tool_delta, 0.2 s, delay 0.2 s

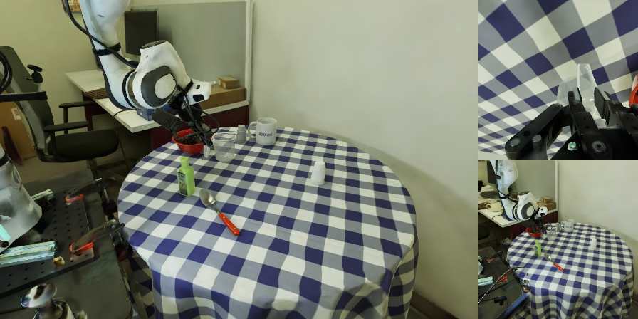R -109 369 810, 31 92 25, -63 1 77, 23. Camera 468, 0 47 88, 100 0 0

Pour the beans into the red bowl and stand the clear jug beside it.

R505501515499497501477
